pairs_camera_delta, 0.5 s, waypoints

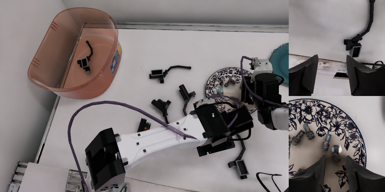R 401 -23 876, 13 -46 88, 98 -5 -17, 34. L 221 162 723, 24 23 95, 94 -29 -16, 51. Camera 876, -16 -41 -90

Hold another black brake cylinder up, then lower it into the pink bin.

R: position x=+0 y=+0 z=+0 grip=+1 | L: position x=-4 y=+3 z=+1 rotation rx=+0.0 ry=-1.5 rz=+0.2 grip=+1
